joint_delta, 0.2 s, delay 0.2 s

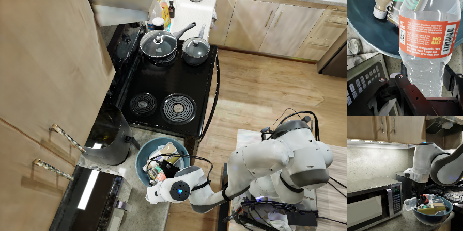R joints 18 0 0 -136 -25 150 -35, 542 147 141, 33 -13 -94, -90 26 -35, 48. Camera 425 314 1290, 9 -44 -89, -98 -19 -1

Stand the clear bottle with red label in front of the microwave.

R577614540629245335577460
